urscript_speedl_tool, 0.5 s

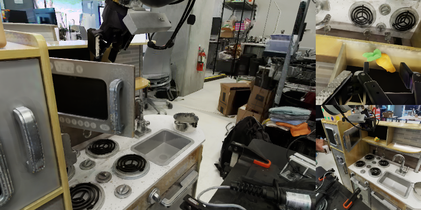R -143 90 559, -38 86 34, -56 8 -83, 52. Camera 476, 2 36 93, 100 -4 0

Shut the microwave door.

speedl(in_tool([0.167, 0.082, -0.158, 0.37, 0.46, 0.85]), a=5)
rq_move(137)
